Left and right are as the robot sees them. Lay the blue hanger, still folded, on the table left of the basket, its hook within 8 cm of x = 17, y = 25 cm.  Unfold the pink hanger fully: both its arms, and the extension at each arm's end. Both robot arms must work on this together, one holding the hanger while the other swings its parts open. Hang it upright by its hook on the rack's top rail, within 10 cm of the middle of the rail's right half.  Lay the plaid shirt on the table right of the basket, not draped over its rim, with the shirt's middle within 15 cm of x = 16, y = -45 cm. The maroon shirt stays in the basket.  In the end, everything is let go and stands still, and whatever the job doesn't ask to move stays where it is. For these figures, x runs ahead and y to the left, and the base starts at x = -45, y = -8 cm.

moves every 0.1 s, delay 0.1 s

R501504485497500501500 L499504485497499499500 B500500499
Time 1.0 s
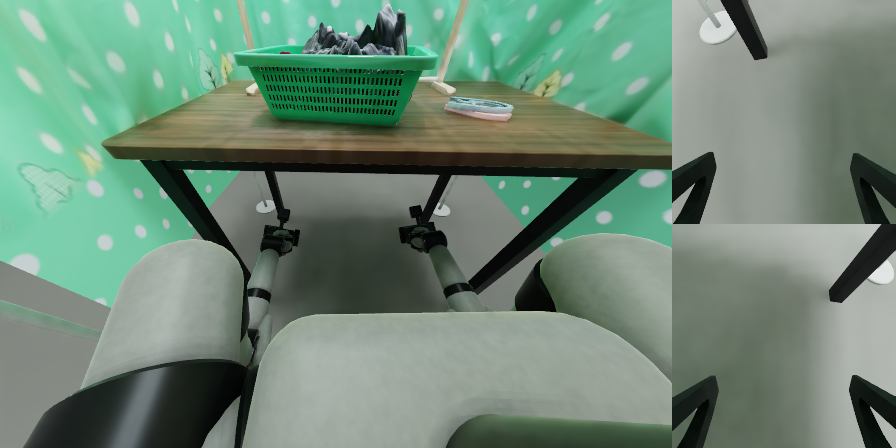C546 R583654388514564576597477502089e573604269 L443655386488564576598521497089e453605267

R502507470493501501500 L498506471493499498500
R503513460491501501500 L496512461491499498500
R504513470493501500500 L493511471493499500500
R504511471493501501500 L493509472493499500500
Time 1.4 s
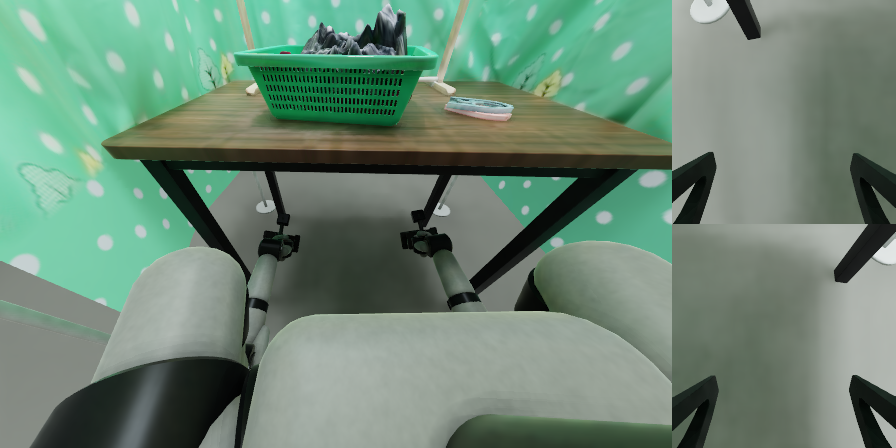C546 R582656379513570570598479503089e574606263 L444657376489570571598518496089e452606260

R504509467492501501500e499507479 L494508468493499498500
R505509463492501501500e499507475 L493508463492498498500
R503512471494501500500 L494511471493498499500e501504482
R502512471493500500500 L497509473494499499500
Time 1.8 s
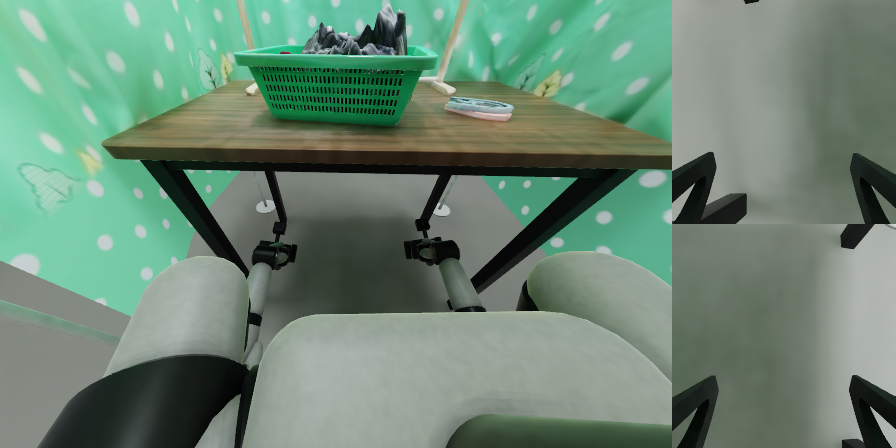C546 R583659367512577563598482503089e575608256 L443660364489577563599516497089e450608253

R503509467492500501500 L496507468493499499500
R504510462492501501500 L496509463491499498500
R502510471494501501500 L497510472493500498500
R501511471493500501500 L497508473494500498500
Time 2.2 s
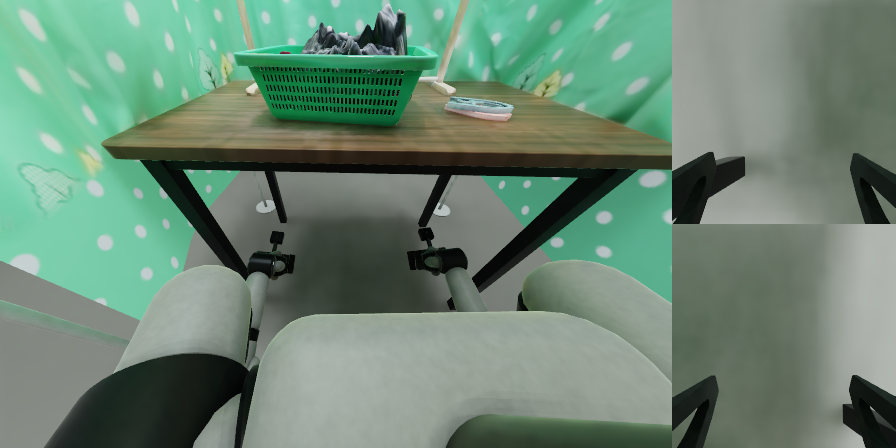C546 R584661355511582556599484503089e576609248 L442662352489582556599515497089e451609246

R502509468492500501500 L498507468492499498500
R504510462491501501500 L496510461491499498500
R502510471493501501500 L498509473494500498500
R501509472494500501500 L497508472493500498500
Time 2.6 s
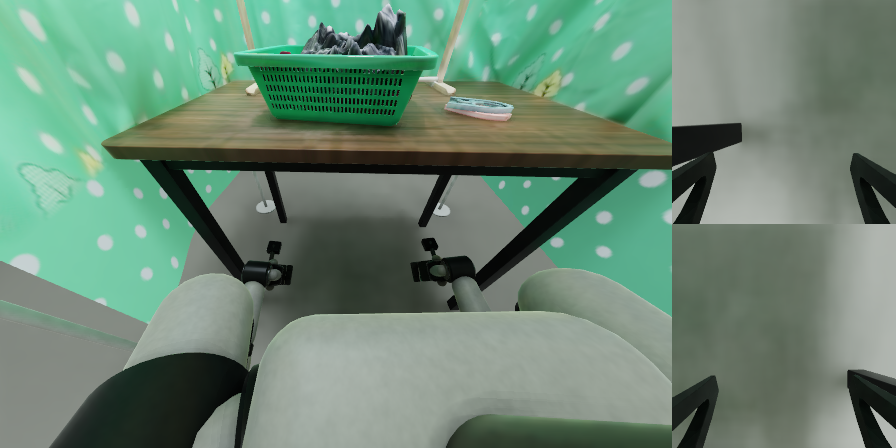C546 R585664343510588547599487504089e577609242 L441665341490587548599512497089e450609239

R501508468493500501500 L498508467492499498500
R503511460491501501500 L497509463492499498500
R501510470493500501500 L499509472493500498500
R502508472494500501500 L498507473493500498500
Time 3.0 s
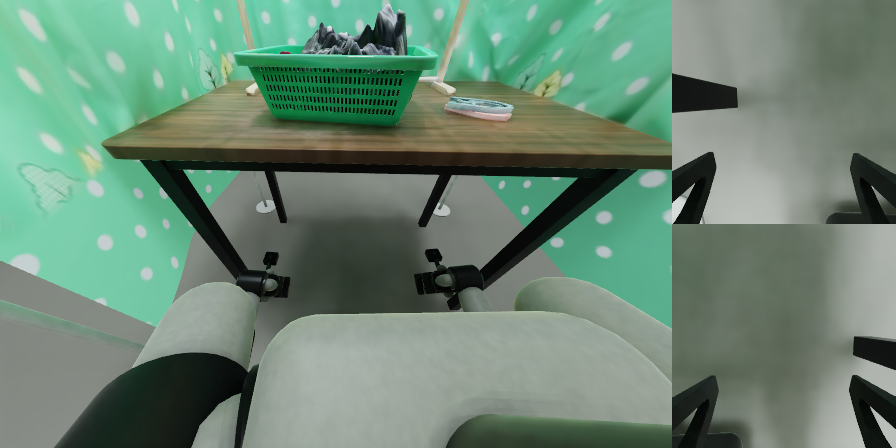C546 R585667331508592539599490504089e577609235 L441668329492592539599510498089e450608233

R502508468493501502500 L498506469493499498500
R503510461491501502500 L497508463492499498500
R500510471493500501500 L500509470493500498500
R501508472493500500500 L499507473493500498500
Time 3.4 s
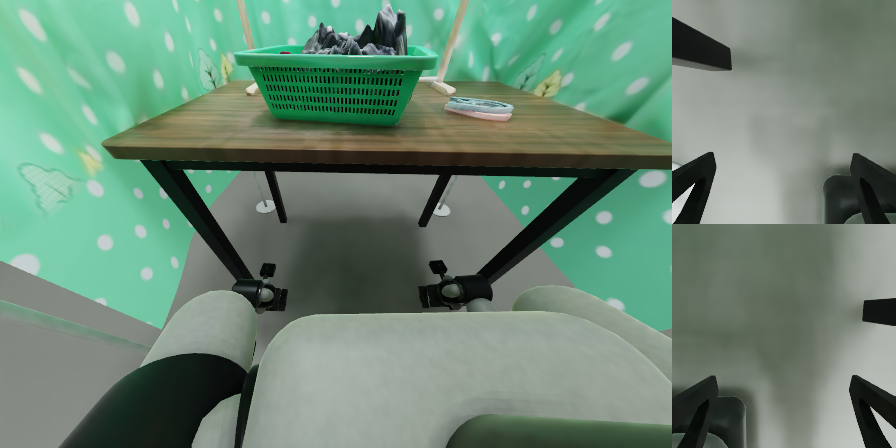C546 R586670319506595530600493503089e578608229 L440670317493595530600508498089e450607227

R501507467492500501500e509493485 L499507469492499497500e491493486
R502510460491501502500e510491481 L497508463492499498500e491492483
R505508471493500500500 L495507471494500500500
R503507472494500500500 L495506472493499500500
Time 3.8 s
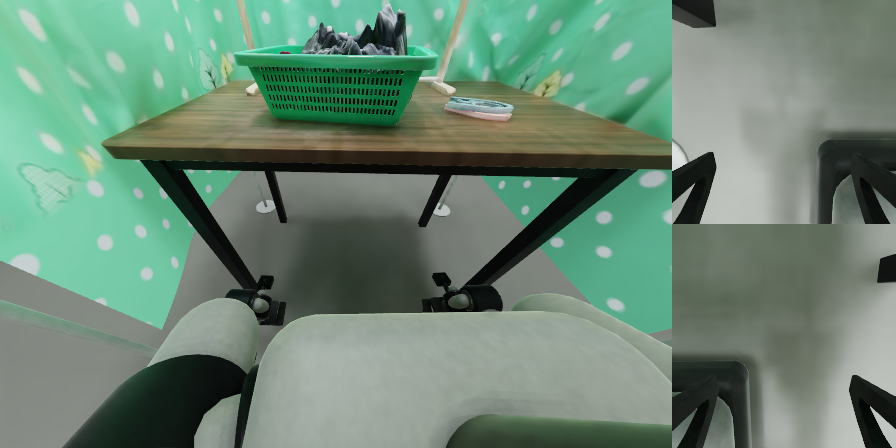C546 R586673307503598520600496502089e580606223 L441673305497598521600503499089e448605221

R502507468493500501500 L497506468492499499500
R502510462491500502500 L497506466492499499500
R501509470493500501500 L499507471493500498500
R502505477495500500500 L500505478495500498500e492493491
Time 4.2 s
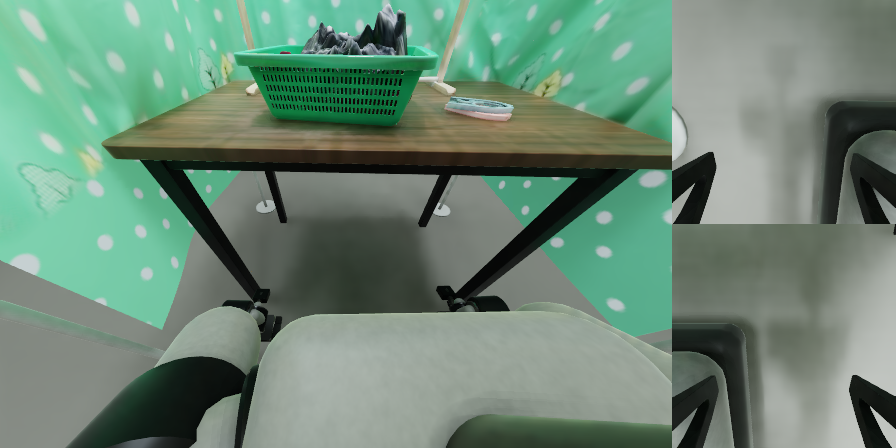C546 R587675295501599511600498502089e581603218 L439676293497599511600503500089e448603216

R501504480495500501500 L499503481496500498500
R501505479495500501500 L495504481496500500500
R501505483496500500500 L495504484496500500500
R501504485496500500500e509494495 L497503487497500500500
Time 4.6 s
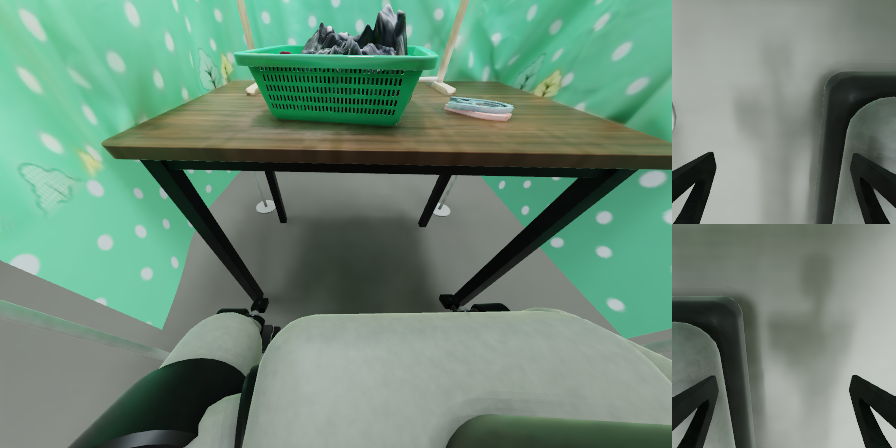C546 R588676288500600506600500501089e581602214 L440677286499600506600501500089e446601213

R501503489e510494497 L498502490497499500500
R506503490498499498500 L499502490
R504504490498500499500 L499501492498500499500e494496497
R502504490497500500500 L498502491e493495497
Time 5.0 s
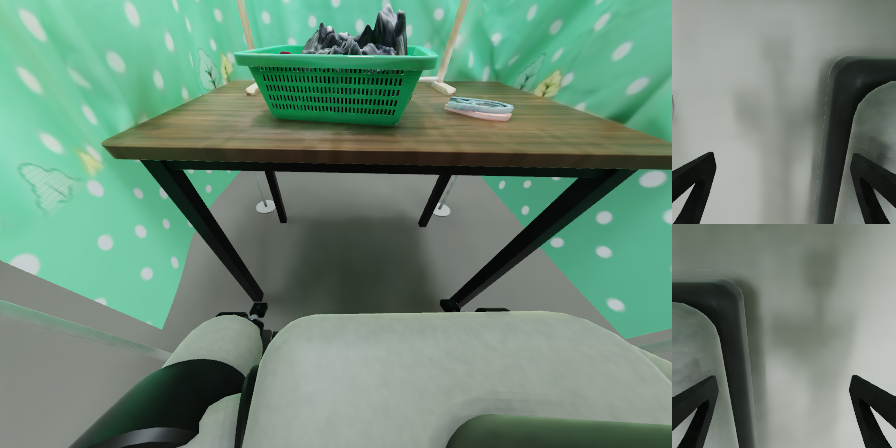C546 R587677284499600503600501501089e583600213 L440678282500600502600500501089e446601211

R502503491 L495502492498500501500
R502503492 L495502494
R501502494 L496501497
R501502497 L496500499
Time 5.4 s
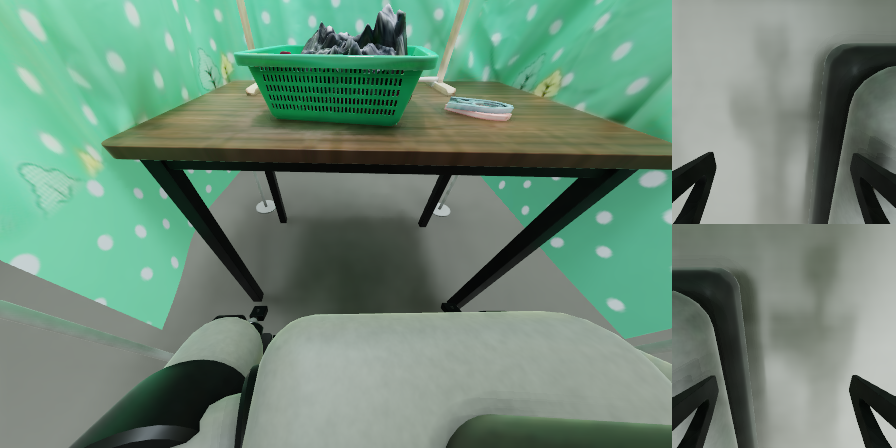C546 R588678282499600501600501501089e583600212 L440678280501600501600499501089e445600210

R502501499 L496500499
R502501499 L496500500
L497500499
hold
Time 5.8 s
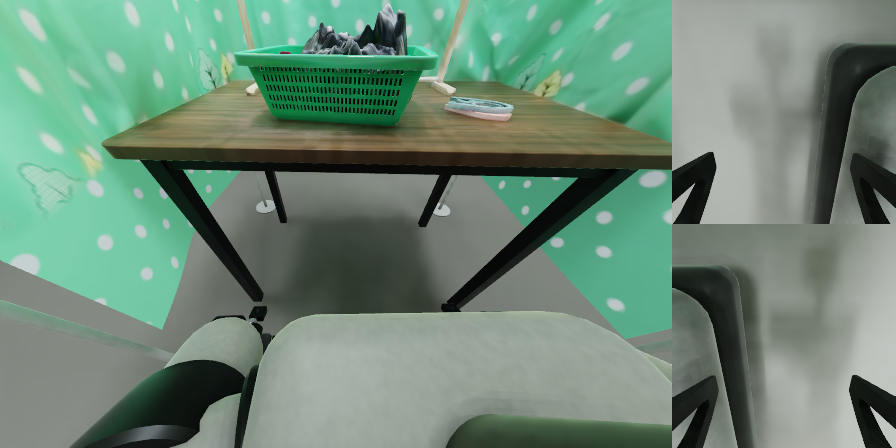C546 R588678281499600500600501501089e583600212 L440678280500600500600500501089e445600210

hold
hold
R500494499e500494500 L500493500e499493500
R500486499e500487500 L500486500e499486500
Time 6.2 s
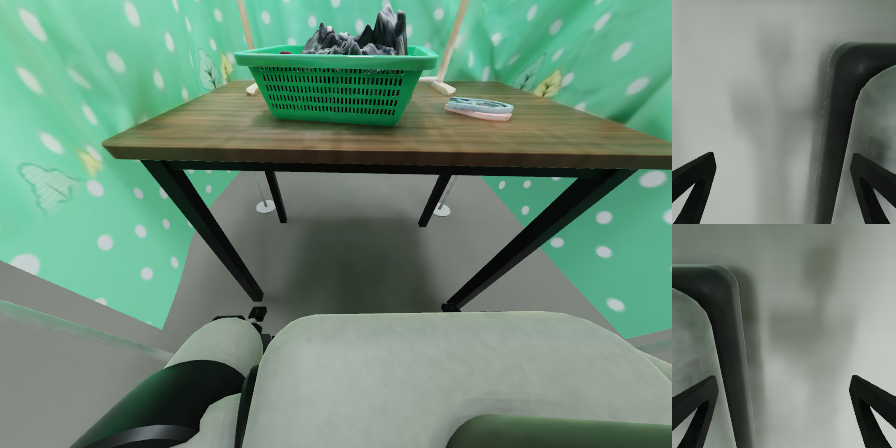C546 R588678281499600500600501501089e584599212 L439678279500600500600500501089e445599210

R500480500e499481501 L499480500e500480500
R500478500e500478501 L499478500e500478500
R500478500e500478501 L500478501e500478500
R500477501e500478501 L500478501e500478501
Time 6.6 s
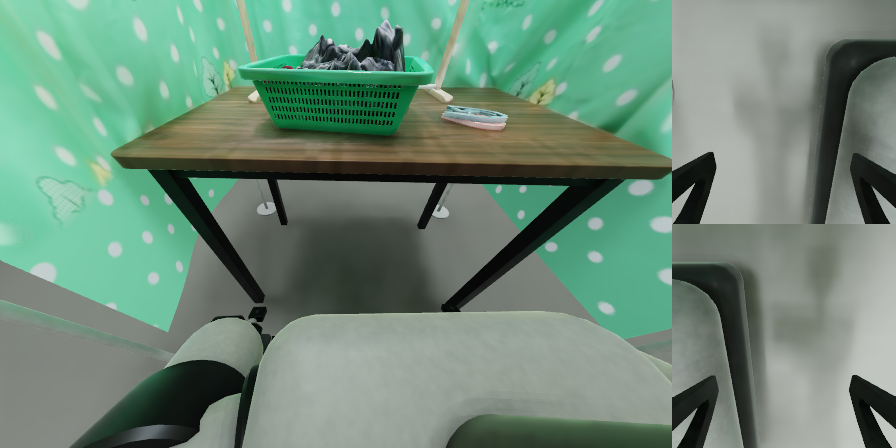C546 R588678278498600500600502502089e584599209 L439678275500600500600500502089e445599206

R501478501e500478501 L501478501e500478500
R501477501e500478501 L501477501e500478500
R501477501e500478501 L500478501e500478500
R501477501e500478501 L500478501e500478500
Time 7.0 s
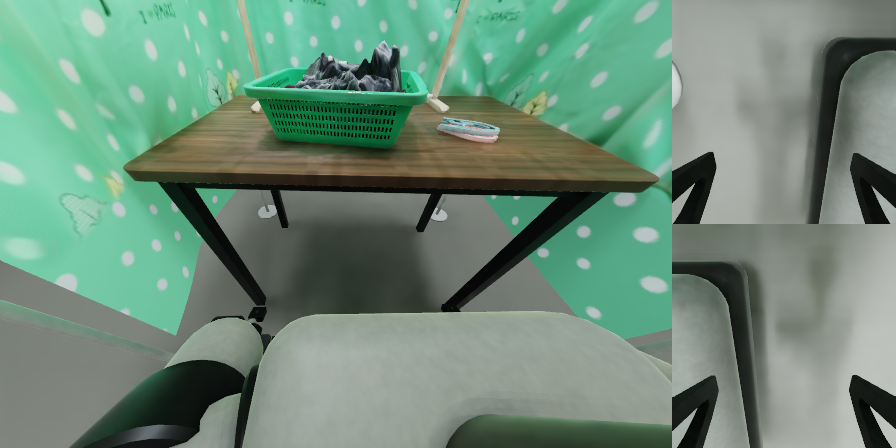C547 R589679282499600500600501503089e586600212 L440679277500600500600500503089e447600208

R500477501e500478501 L501477501e500478501
R500477501e500478501 L501477501e500478500
R501477501e500478501 L500477501e500478501
R501477501e500478501 L500477501e500478501
